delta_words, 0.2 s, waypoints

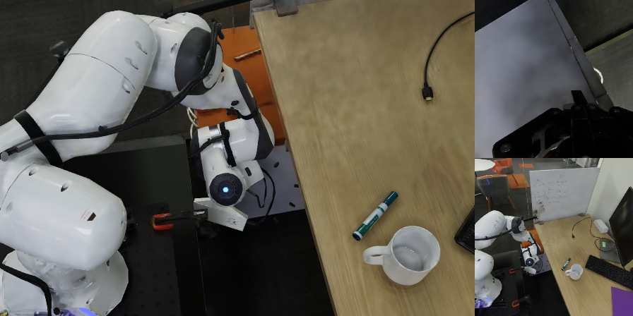R -32 1396 690, -3 86 51, -95 -18 25, 0. Camera 1121, 0 88 47, 100 0 0

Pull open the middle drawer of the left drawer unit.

R left 1 down 38 away 28 tipaway 4 ccw 4 tipright 3 open 1
